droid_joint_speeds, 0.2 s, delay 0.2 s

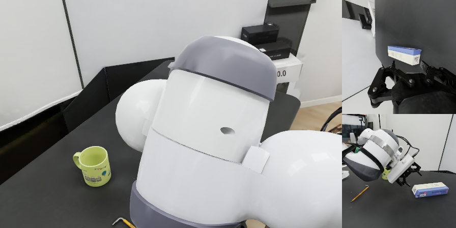R joints 52 59 -68 -141 -33 193 19, 512 -243 103, 29 -67 -68, -27 62 -73, 85. Camera 147 381 751, 42 -66 -63, -85 -53 0

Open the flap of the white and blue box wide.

[-0.31, -0.52, 0.31, 0.07, 0.13, -0.51, 0.13, 0.70]
